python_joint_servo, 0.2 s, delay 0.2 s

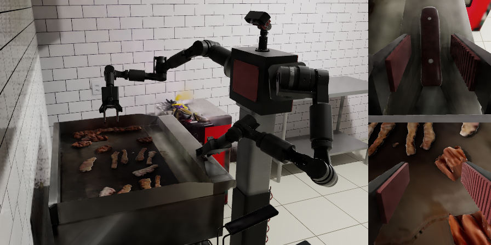R joints -75 43 109 -58 103 95 -86, 609 -378 123, 14 76 -64, 98 -18 0, 58. L joints 80 66 -57 -121 -56 49 29, 262 83 68, 0 -80 -60, -100 2 -2, 44. Camera 845 1408 756, -32 -88 -34, -94 35 0
right.servo_j([-1.311, 0.744, 1.911, -1.008, 1.793, 1.652, -1.493])
right.gripper.move(0.058)
left.servo_j([1.397, 1.155, -0.993, -2.116, -0.977, 0.856, 0.498])
left.gripper.move(0.044)

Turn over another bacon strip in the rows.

right.gripper.move(0.060)
left.servo_j([1.104, 1.203, -1.090, -1.869, -1.296, 0.987, 0.650])
left.gripper.move(0.046)
